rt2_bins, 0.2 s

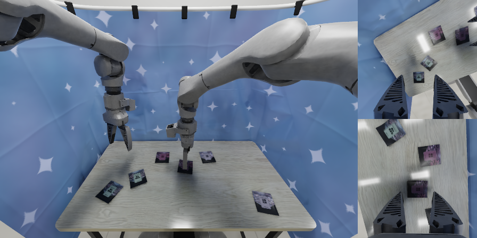R 377 -17 63, 0 -1 -100, 99 -14 0, 101. L 346 290 192, -14 7 -99, -43 -90 0, 101. Base. Camera -119 23 596, 86 -1 -50, -1 -100 0

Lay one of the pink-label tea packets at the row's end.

0 128 128 119 128 129 128 40 128 128 128 128 128 128 41 128 128 128
